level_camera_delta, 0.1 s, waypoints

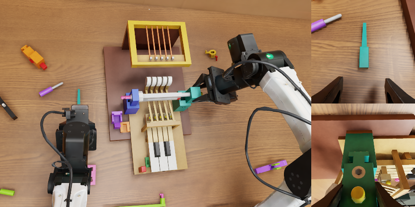R 289 725 255, -50 87 -6, 11 -1 -99, 34. L -41 811 171, -5 71 71, 100 0 7, 49. Camera 860, 22 93 28, 97 -23 0

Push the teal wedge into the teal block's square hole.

R496500499500499500466 L500500500500501500501
